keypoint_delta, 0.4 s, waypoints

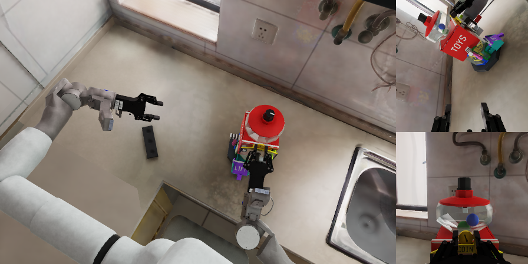R 194 776 288, 19 -23 95, 98 0 -19, 24. L -136 789 430, 95 30 -8, -30 78 -55, 47. Camera 1024, 0 91 41, 100 0 0

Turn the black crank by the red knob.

R500500500485502503513502498 L500500500498503497501496502
